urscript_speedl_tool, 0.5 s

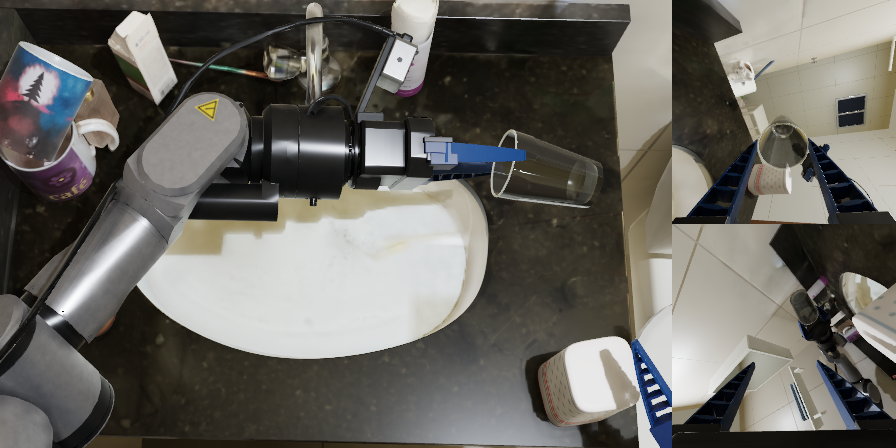R 296 771 154, -51 -12 85, -66 69 -30, 88. L 158 832 329, 99 12 3, 13 -97 -20, 66. Camera 984, 0 95 31, 100 0 0

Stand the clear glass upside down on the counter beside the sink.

speedl(in_tool([0.061, -0.017, 0.098, -0.40, -0.16, -0.49]), a=5) # right
rq_move(32) # right
speedl(in_tool([0.000, 0.000, 0.000, 0.00, 0.00, 0.00]), a=5) # left
rq_move(138) # left
